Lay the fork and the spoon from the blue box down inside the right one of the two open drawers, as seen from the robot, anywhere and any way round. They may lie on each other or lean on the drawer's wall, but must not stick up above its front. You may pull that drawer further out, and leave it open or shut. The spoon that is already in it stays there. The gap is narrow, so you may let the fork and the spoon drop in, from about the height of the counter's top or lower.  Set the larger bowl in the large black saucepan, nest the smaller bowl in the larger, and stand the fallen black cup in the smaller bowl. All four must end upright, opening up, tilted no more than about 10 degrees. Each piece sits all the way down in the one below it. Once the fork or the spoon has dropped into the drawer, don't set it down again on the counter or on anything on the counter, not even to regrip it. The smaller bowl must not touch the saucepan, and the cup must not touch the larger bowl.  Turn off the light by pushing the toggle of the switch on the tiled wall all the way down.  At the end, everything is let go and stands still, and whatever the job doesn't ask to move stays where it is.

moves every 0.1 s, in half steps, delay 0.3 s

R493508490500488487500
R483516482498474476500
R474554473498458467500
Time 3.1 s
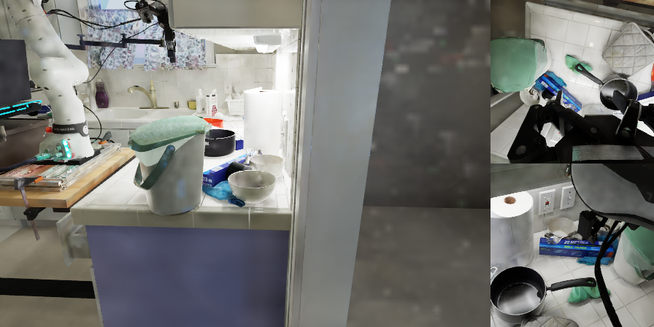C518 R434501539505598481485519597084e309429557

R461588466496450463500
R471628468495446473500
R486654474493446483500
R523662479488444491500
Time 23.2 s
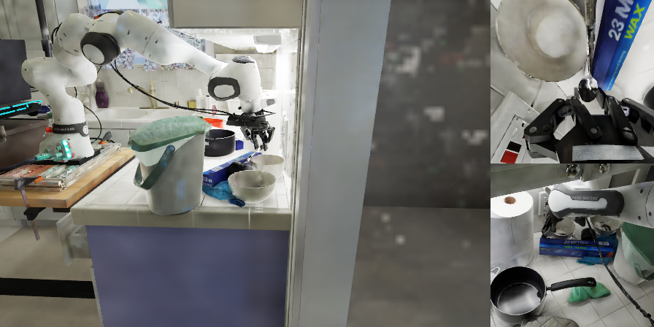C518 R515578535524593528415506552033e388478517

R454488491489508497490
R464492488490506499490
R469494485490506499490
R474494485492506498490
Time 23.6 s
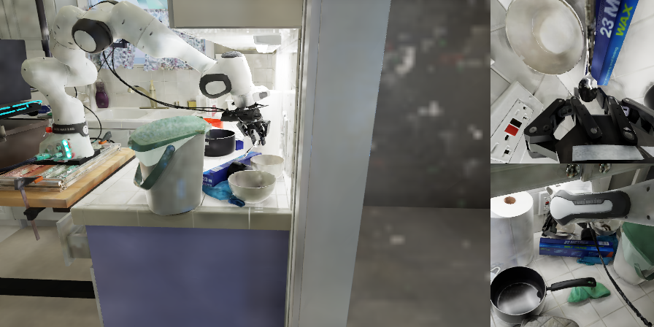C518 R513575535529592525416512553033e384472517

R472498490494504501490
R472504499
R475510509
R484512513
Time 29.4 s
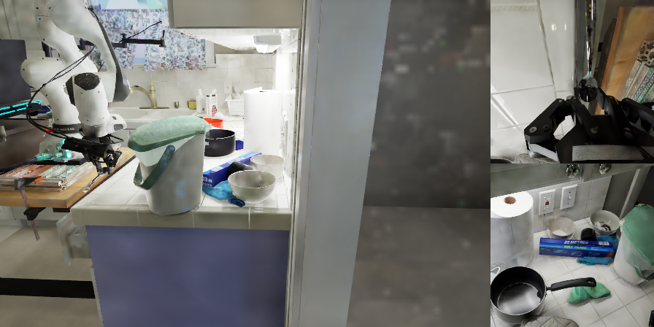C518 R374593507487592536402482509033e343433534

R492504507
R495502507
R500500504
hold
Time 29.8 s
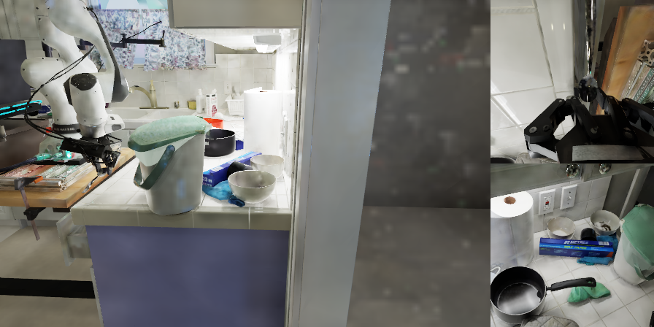C518 R373593507488592536402483510033e342433534

hold
hold
hold
hold
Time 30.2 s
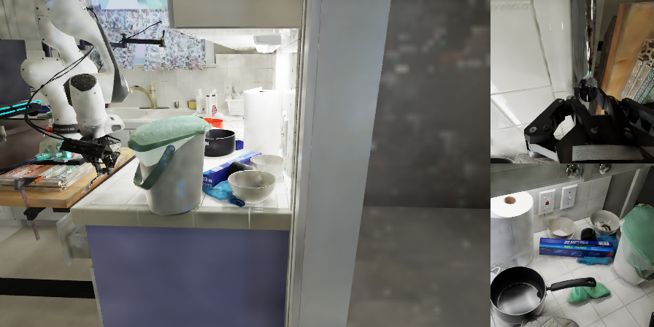C518 R373594508488592536402484510033e342433534

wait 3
R499498498500500500514
R499496498500500500512
R503466505500500500512
R507434512500500500506
R529392520491496491500
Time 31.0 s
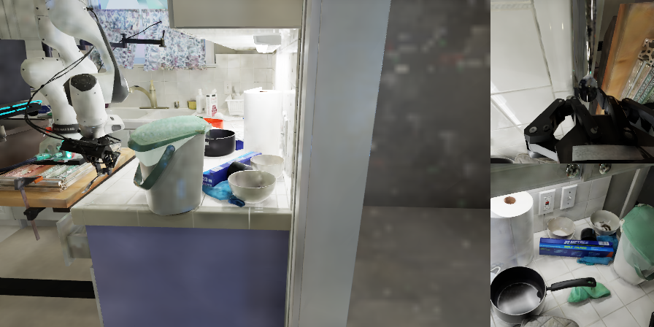C518 R372594508488592536402484510038e341433535

R549362528484494484500
R589364517469484469500
R618380508463476457500
R641406512460470456500
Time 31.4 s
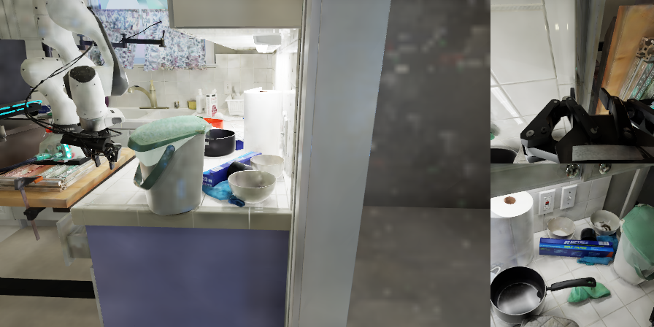C518 R377584507492594533401488509044e335431542

R652430515461466458500
R659456520466462464507
R665474519470460466507
R671490514473456471518
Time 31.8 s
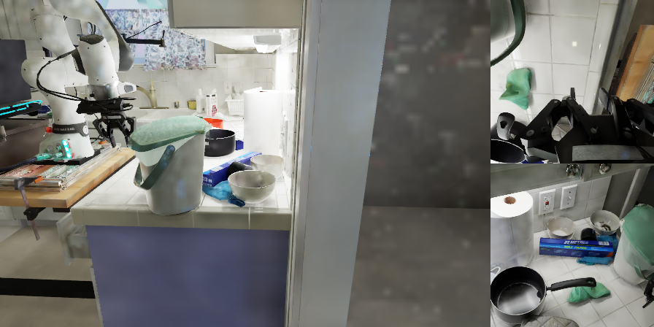C518 R398566506511599513401511496044e324428556

R681502506475454475512
R690514506475452479521
R696522509477454483512
R698532513475454484520
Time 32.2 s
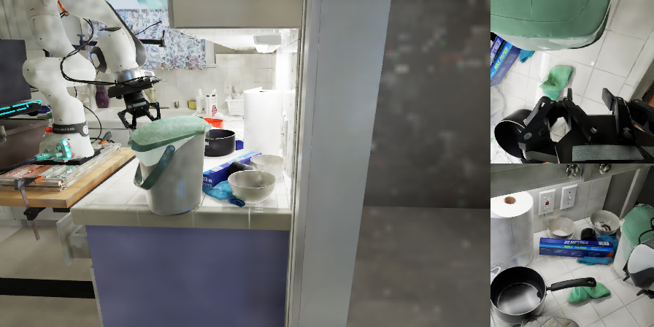C518 R421560508528596499408526472063e326428556

R701538513474456485511
R697554502469456489509
R696570491464458492500
R688580473457458492500
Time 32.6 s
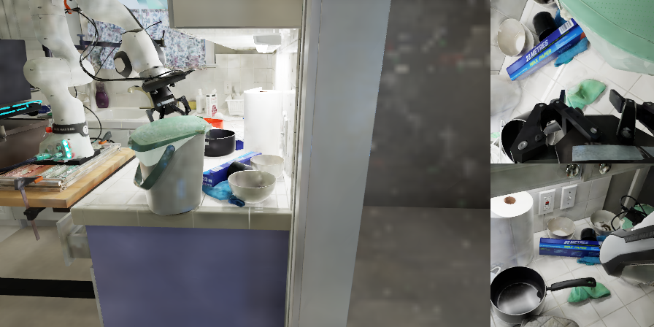C518 R444559510538592494418530451079e340430550

R684584457451460490500
R649578430450466496500
R618570408448474501500
R586554407456482503500
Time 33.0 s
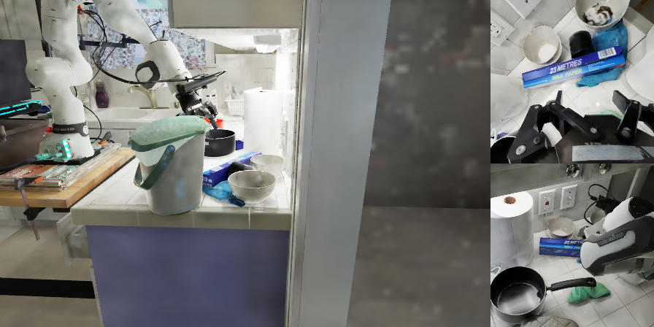C518 R473564507547587484436521426084e361439545

R567542418463486504500
R548530451475490504500
R535522476484492504500
R526516497490492503500
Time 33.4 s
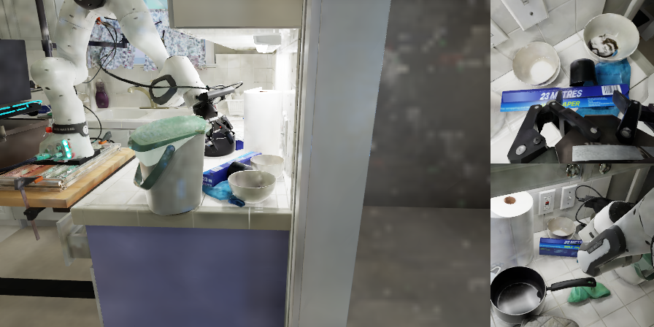C518 R485572494549582471443505418084e377449547

R521514505492492502500
R515514506494494501500
R515514506495494503500
R512514505495496503500
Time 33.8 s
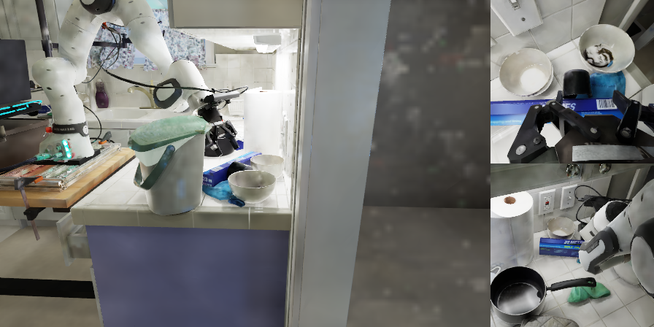C518 R487572490549581468444501417084e381453548

R508512502
R504508500
hold
hold
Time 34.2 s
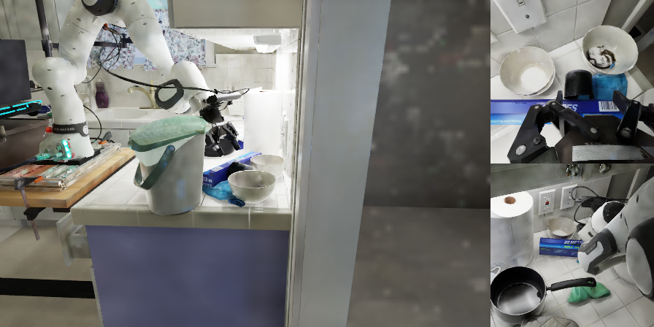C518 R489574491549581467447498415084e382454549

R499496498
R498496501
R499496503
R497498504
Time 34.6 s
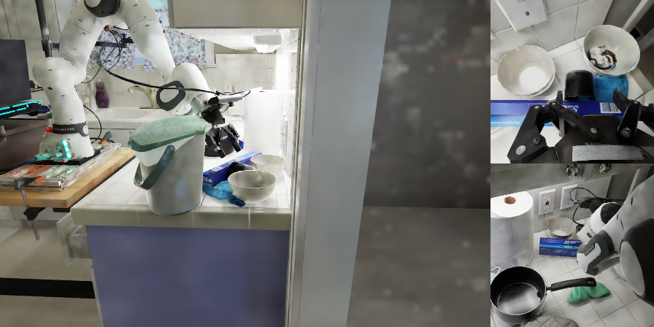C518 R489575491548581467447497415084e383455550

R497498504
R497498504
R497498504
R496498502
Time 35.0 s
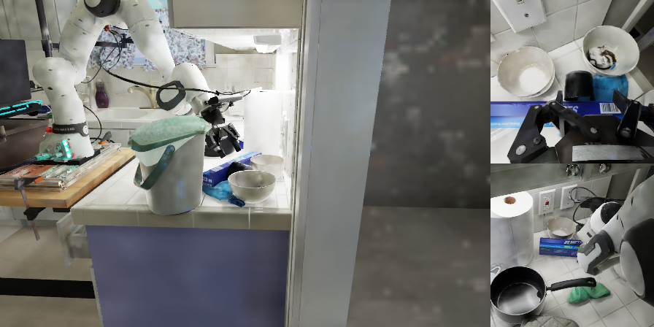C518 R489575491549581467446498416084e384456550

R506520503
R515542506502502499500
R520556503
R526564502
R529562495
R531558490
R532554483
R531552481
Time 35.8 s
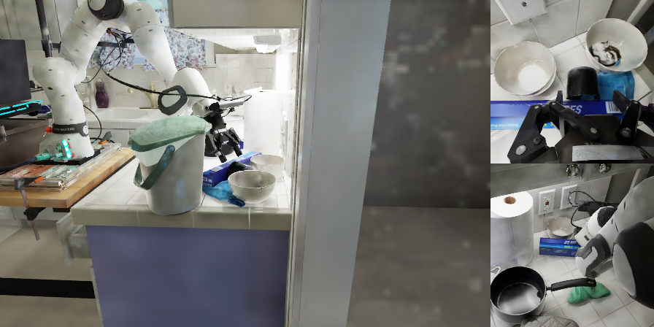C518 R490581492548581467446498416084e387459550

R524538482
R520526487
R516516491
R513510495
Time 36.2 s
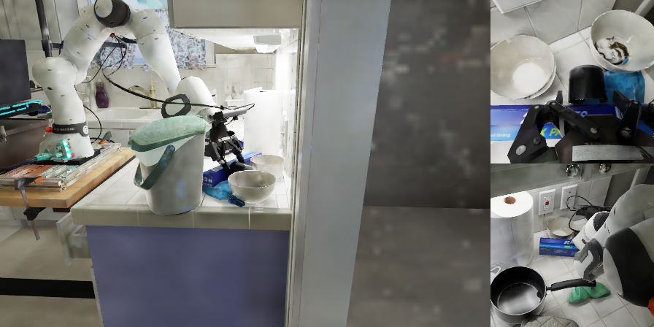C518 R493587491548581467446498416084e390464549

R511508496501500497460
R510510497502502499460
R507510496502502499460
R505510497500500500460
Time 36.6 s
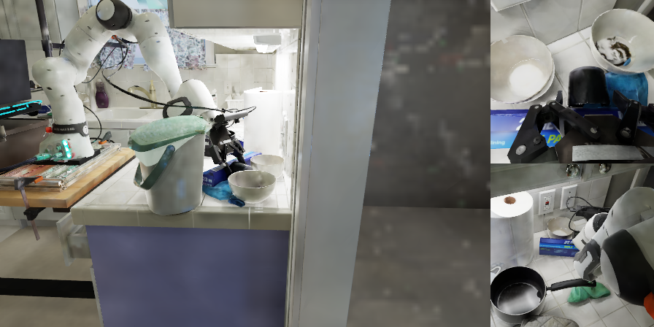C518 R494588490548581466446498416081e392466549

R501492497500500500460
R499472498501500502460
R499452503502500499490
R498434505504502498490
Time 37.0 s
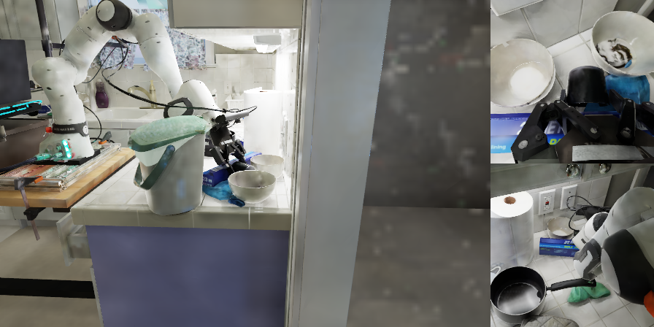C518 R495588490549581467445499416074e392466548

R501414515511504492490
R502402524520506487490
R496408527524506485490
R487416523522506486490
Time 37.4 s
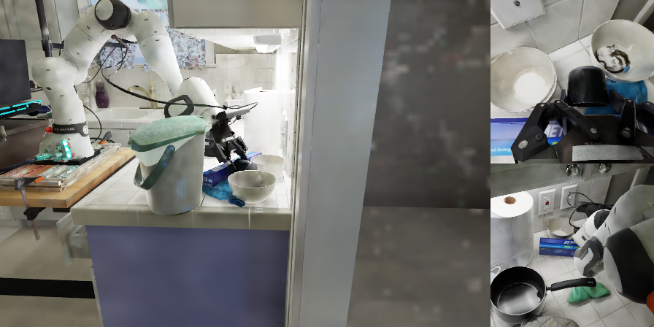C518 R498583489552579467445501417074e390464546

R478442519514502492490
R474468519508500498490
R473486522
R475494521
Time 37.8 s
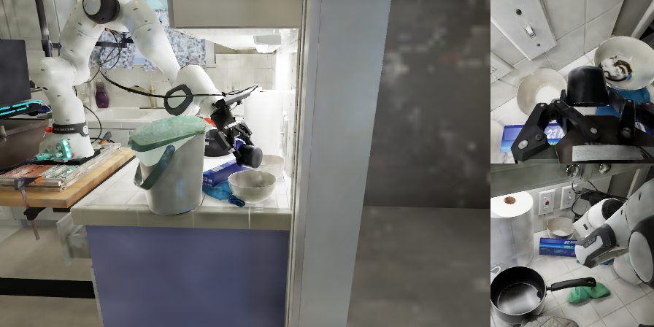C518 R501571491558577473443515419074e385459541

R478496519
R482492512
R486490508
R493492504
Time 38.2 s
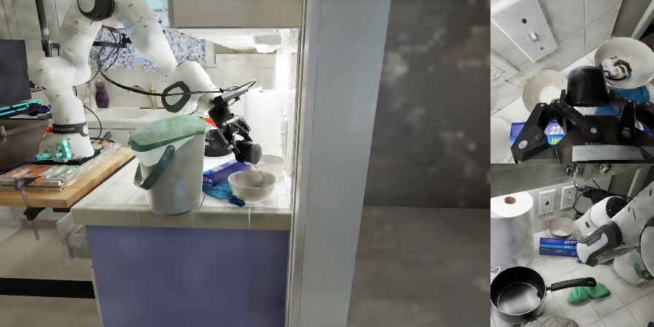C518 R500570492558577474443516419074e383456540

R496496502
hold
R502504499
R504504498
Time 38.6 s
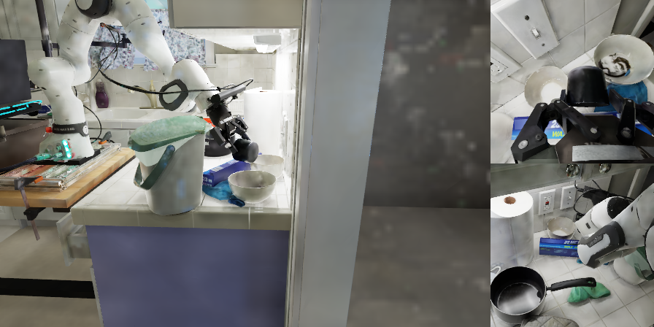C518 R498569493558577475443517419074e381454540

R504504498
R503502496
R503502496
R504502495
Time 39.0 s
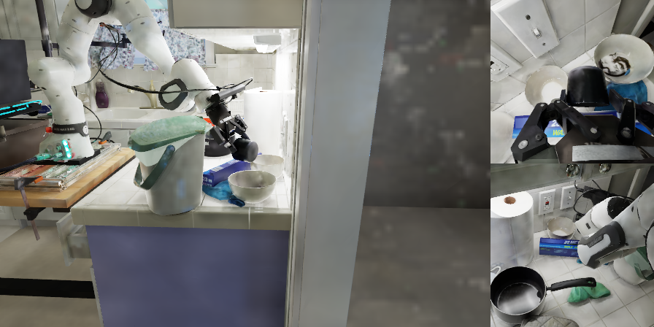C518 R497569494558577475443517419074e381454540

R503504496
R504504498
R504504498
R504504498
R504502498
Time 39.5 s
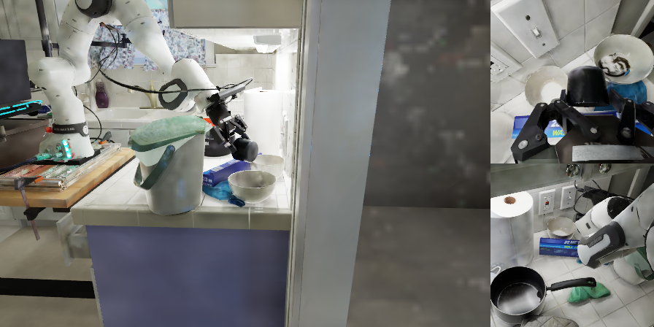C518 R497568493558577475443516419074e381454541

R505502497
R505500497
R505500497
hold
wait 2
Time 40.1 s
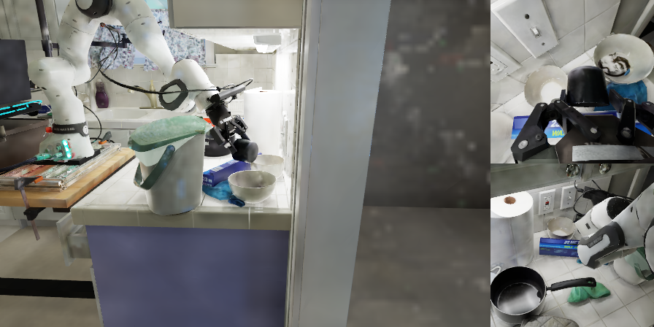C518 R498569493558577475443516419074e381454541

hold
hold
hold
R498498505513514502490
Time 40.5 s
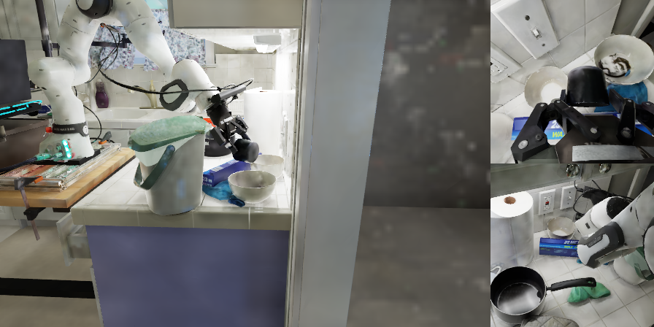C518 R498569493558577475443516419074e382455540

R500498509527526504490
R498496522543548508490
R497490531555562513490
R495484541560580513490
R496480552558590510490
R501482556551600502490
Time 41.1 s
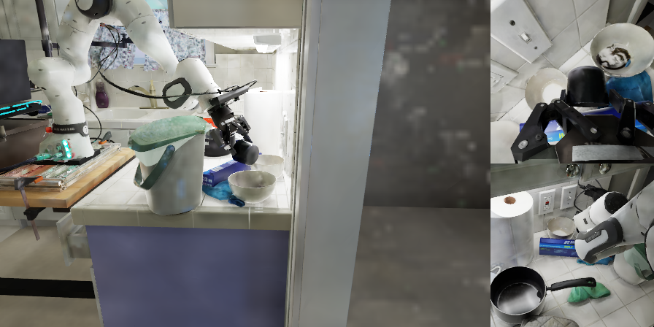C518 R498571494550584477428526436074e381454541

R505486559543606495490
R510488556536606483490
R516490550530606472490
R520494541529602457490
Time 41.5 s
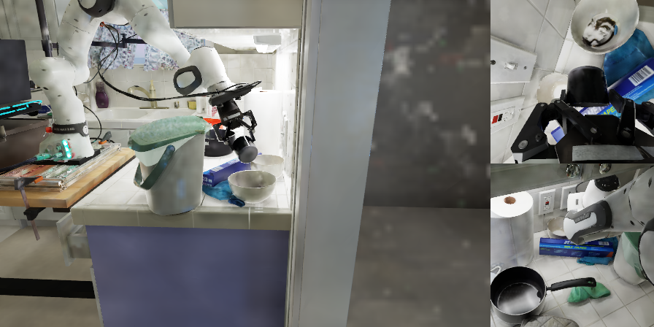C518 R498568500537591479407535486074e381453548

R523496533527598444490
R524496523529590432490
R520496516531584424490
R520496507539576422490
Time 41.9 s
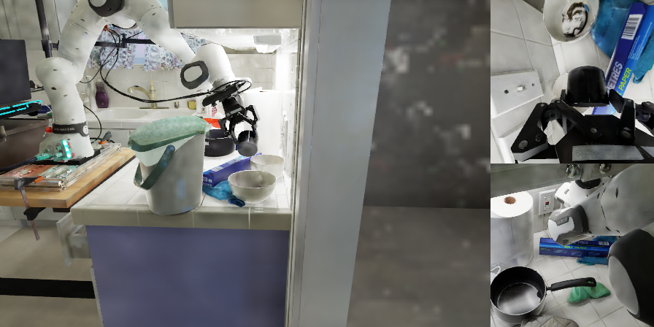C518 R503565508540587472422549540074e383455559

R518496499546570421490
R521498493557562428490
R527500487565558435490
R538506477573552454490
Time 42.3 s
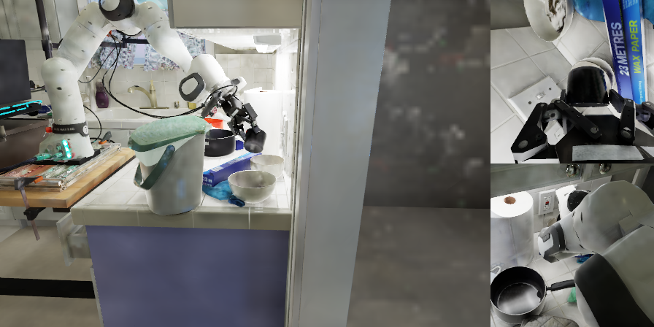C518 R509564512560573467469559574074e386459564

R553506471579546469490
R563516477575542482490
R566530482571538493490
R549560494550526496490
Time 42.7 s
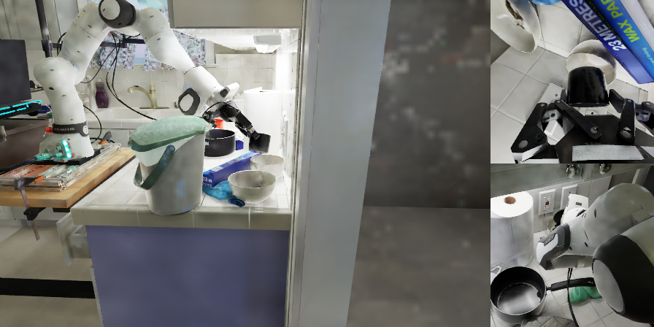C518 R513567512570567474505532595073e389462553

R534586504530516497490
R520592507514508497490
R513586507506504499490
R513564502
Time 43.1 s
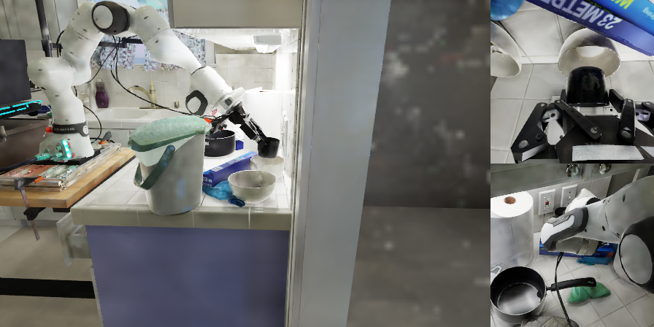C518 R520572509568571483521503598073e391467541

R512546498
R511524496499500494490
R509508495499500494490
R507498496499500494490
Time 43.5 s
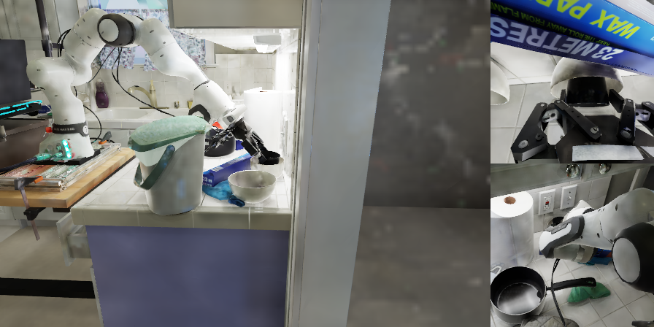C518 R520585511566573484523500597073e395474539

R504496498
hold
hold
hold
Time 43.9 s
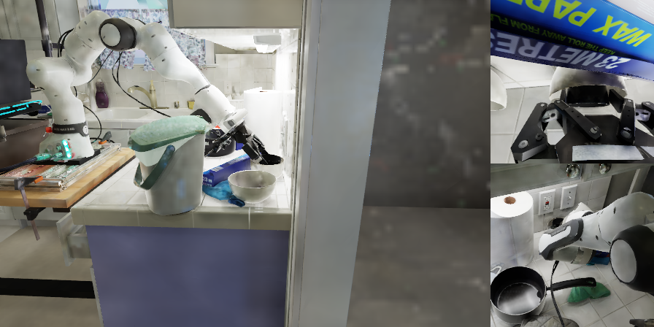C518 R521586510567572484523500597073e396477538

hold
hold
hold
hold
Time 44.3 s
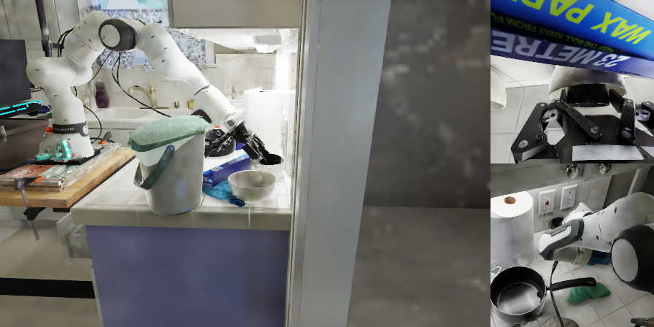C518 R522586510568571484524499597073e396477538

hold
hold
R499500498498500501514
R499500498500500500511
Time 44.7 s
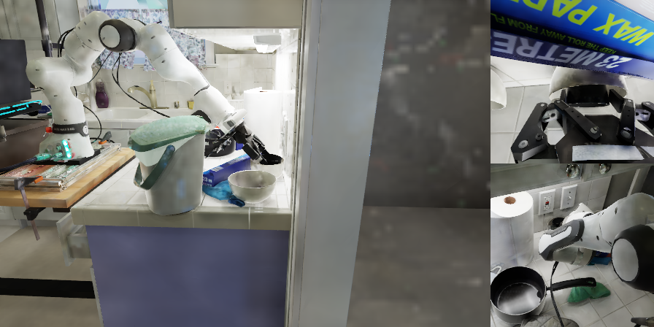C518 R522586510569571484523500597073e396477537

R496470500500500500511
R493440499500500500506
R487428473500508509493
R478426443501514518493
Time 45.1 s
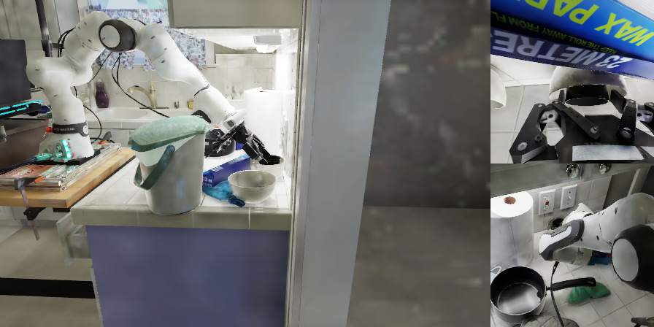C518 R522585510569571484523500597084e396476538

R470454412502524529486
R472476394503534530492
R478496396498542530482
R483510402496546530488
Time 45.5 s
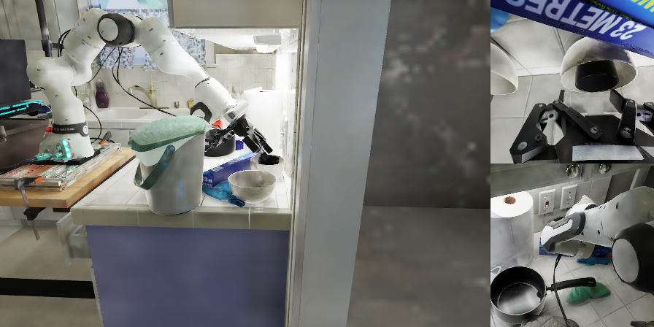C518 R521577502565574479526504596075e395473542

R486508416489550529476
R488502424482554530485
R492492439480548527478
R496482447478542523488
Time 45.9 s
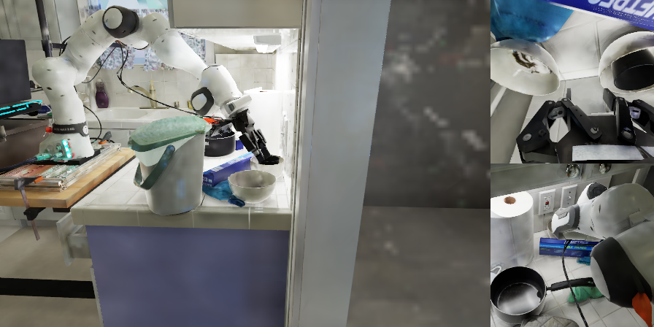C518 R515577485546583467543511589056e396474553

R500484463485530515492
R504486473490522507500
R503488480495514503500
R501486486496512502500
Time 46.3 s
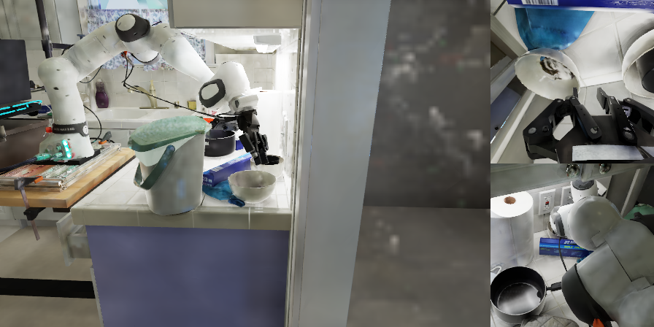C518 R513577479527584454556525579033e400481561

R499484489498510501500
R498484492498510501500
R500486496500508500500
R499492498
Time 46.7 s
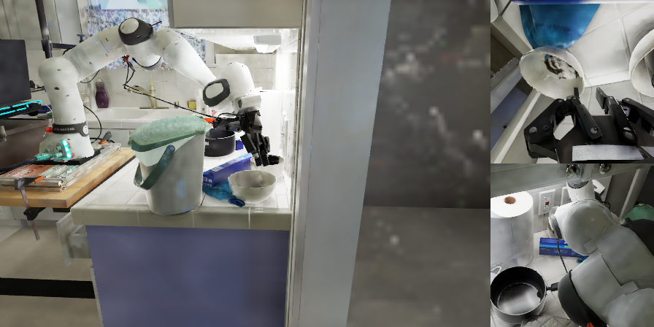C518 R514577477525584451558528577033e401485562

hold
hold
hold
hold
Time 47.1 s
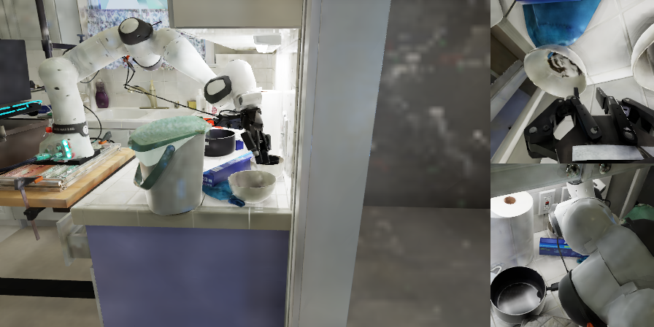C518 R514575476523584450561527574033e401485562

hold
hold
hold
hold
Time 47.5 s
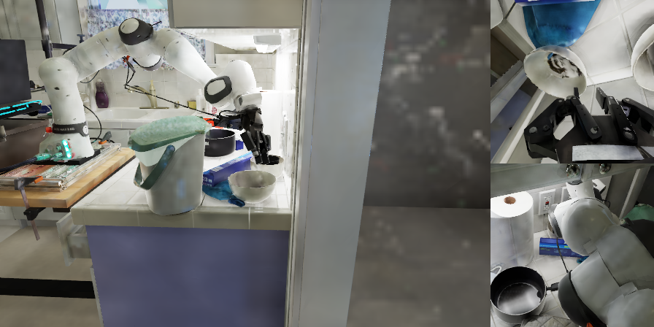C518 R514575476523584450561528574033e401485562

R502516492502500504500
R506536485503502505500
R509548479505502504500
R513556474
R515546481
R515530490
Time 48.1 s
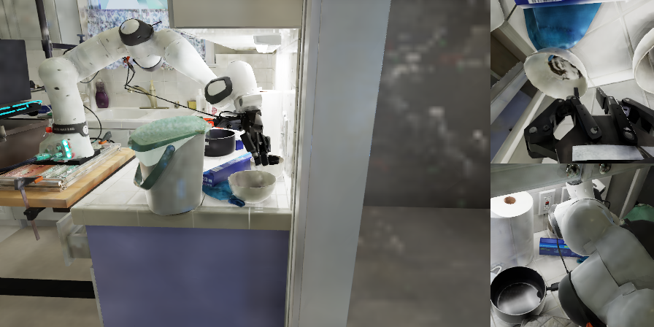C518 R513578475520584450561529574033e401487561

R514514497
R514504504
R512502505505500497467
R509502504505500497467
